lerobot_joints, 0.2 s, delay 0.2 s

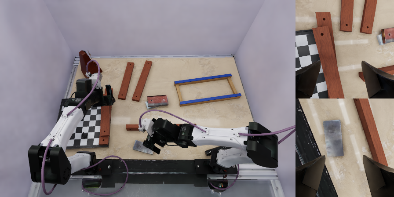R joints 69 75 40 -12 0 -1, 118 -2 93, 24 63 -74, 94 -34 1, 83. L joints -5 69 49 -26 10 -8, 314 246 152, 67 -22 -71, -9 -97 21, 87. Camera -159 -1 963, 51 2 -86, 0 -100 -3
{"right_j1.pos": 68.9, "right_j2.pos": 75.0, "right_j3.pos": 39.6, "right_j4.pos": -12.2, "right_j5.pos": 0.4, "right_j6.pos": -1.5, "right_grip.pos": 95, "left_j1.pos": -4.9, "left_j2.pos": 68.9, "left_j3.pos": 48.5, "left_j4.pos": -25.5, "left_j5.pos": 9.6, "left_j6.pos": -7.7, "left_grip.pos": 100}

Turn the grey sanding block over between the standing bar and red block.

{"right_j1.pos": 74.3, "right_j2.pos": 86.2, "right_j3.pos": 43.5, "right_j4.pos": -3.5, "right_j5.pos": 0.0, "right_j6.pos": -2.0, "right_grip.pos": 94, "left_j1.pos": -4.9, "left_j2.pos": 68.9, "left_j3.pos": 48.5, "left_j4.pos": -25.5, "left_j5.pos": 9.6, "left_j6.pos": -7.7, "left_grip.pos": 100}
